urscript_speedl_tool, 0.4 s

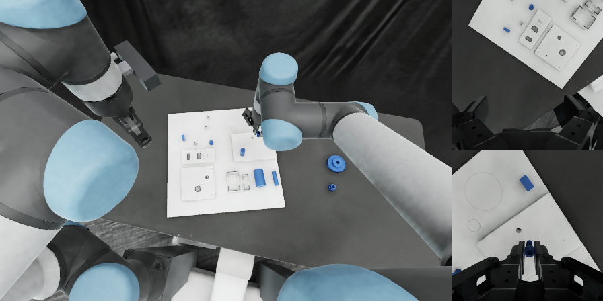R 108 659 333, -1 100 0, 87 1 -50, 11. L -198 435 228, -2 100 1, 65 2 -76, 85. Camera 758, 0 93 37, 100 0 0

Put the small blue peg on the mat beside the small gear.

speedl(in_tool([0.013, 0.081, 0.003, 0.00, 0.00, 0.00]), a=5) # right
rq_move(255) # right
speedl(in_tool([0.000, 0.000, 0.000, 0.00, 0.00, 0.00]), a=5) # left
rq_move(0) # left
